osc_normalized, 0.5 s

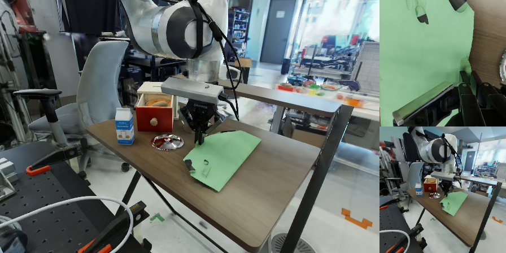R 624 -10 35, 1 1 -100, -30 95 1, 9. Camera 237 -343 302, 66 63 -41, 71 -71 4

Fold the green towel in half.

[0.001, 0.002, -0.004, 0.000, 0.000, 0.000, 1.00]
